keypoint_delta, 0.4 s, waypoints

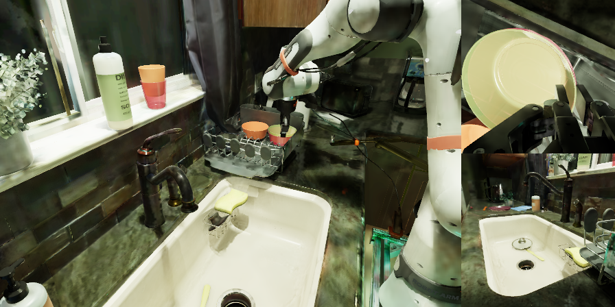R 212 405 1000, 3 97 24, -11 24 -96, 15. Camera 521, 0 45 90, 100 0 0

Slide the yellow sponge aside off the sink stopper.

R489437466502504491501500499
